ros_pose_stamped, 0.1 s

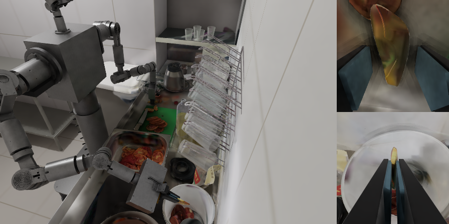R 649 -441 214, 85 7 -52, -3 -98 -18, 3. L 286 351 18, -5 -1 -100, 23 -97 0, 43. Camera 726 -793 888, -21 75 -63, 96 27 0
right_pose: {position: {x: 0.6490, y: -0.4407, z: 0.2138}, orientation: {x: -0.871, y: 0.055, z: -0.483, w: 0.072}}
right_gripper: {position: 0.0032}
left_pose: {position: {x: 0.2859, y: 0.3507, z: 0.0182}, orientation: {x: 0.993, y: 0.117, z: -0.024, w: 0.001}}
left_gripper: {position: 0.0430}

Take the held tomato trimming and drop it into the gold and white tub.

right_gripper: {position: 0.0000}
left_pose: {position: {x: 0.2858, y: 0.3506, z: 0.0162}, orientation: {x: 0.993, y: 0.118, z: -0.024, w: 0.001}}
left_gripper: {position: 0.0427}
